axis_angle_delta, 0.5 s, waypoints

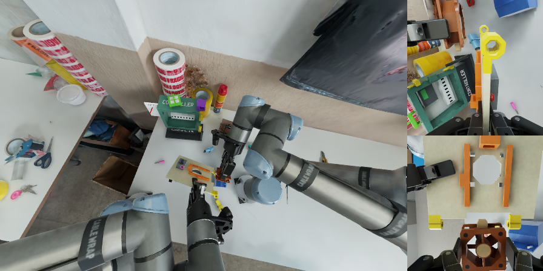R 100 -121 228, -65 32 -69, 64 -25 -72, 60. L 81 1 245, 72 1 -69, -64 41 -66, 8. Camera 69 6 762, 37 -13 -92, -15 -99 7

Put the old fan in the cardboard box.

right position: 16.1 -8.3 -9.1; rotation: -0.40 -0.91 -0.10 29.3; gripper: 2.1
left position: 0.0 0.0 0.0; rotation: 0.08 -0.55 -0.83 0.1; gripper: 0.0
